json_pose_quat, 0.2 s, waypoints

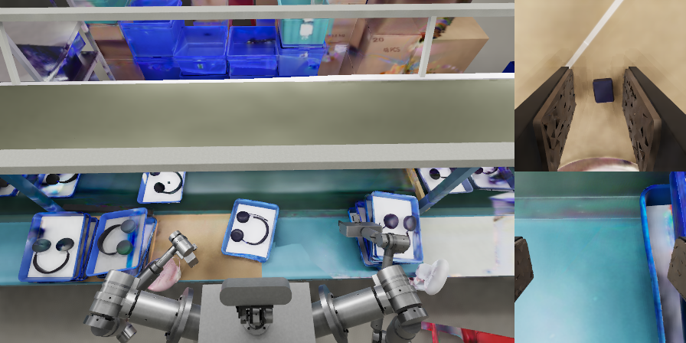R 372 -433 180, 55 4 -83, 1 -100 -4, 78. L 271 327 19, -1 2 -100, -76 -65 0, 26. Camera -103 -1 1375, 54 -1 -84, -2 -100 0
{"right": {"position": [0.372, -0.433, 0.180], "rotation": [0.022, -0.957, 0.002, -0.288], "gripper": 0.078}, "left": {"position": [0.271, 0.327, 0.019], "rotation": [0.006, -0.907, 0.420, 0.008], "gripper": 0.026}}

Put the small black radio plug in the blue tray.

{"left": {"position": [0.271, 0.327, 0.013], "rotation": [0.005, -0.906, 0.422, 0.007], "gripper": 0.027}}
